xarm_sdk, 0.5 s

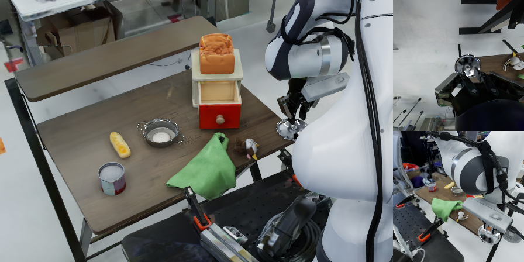R 510 -257 48, 0 -2 -100, -5 100 -2, 34. Camera -317 436 954, 67 -31 -68, -42 -91 0
arm.set_servo_cartesian([509.8, -256.7, 48.0, -178.7, 0.1, -177.1])
arm.set_gripper_position(329)

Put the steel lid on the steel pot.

arm.set_servo_cartesian([514.5, -253.6, 43.5, -180.1, -0.4, -176.6])
arm.set_gripper_position(335)
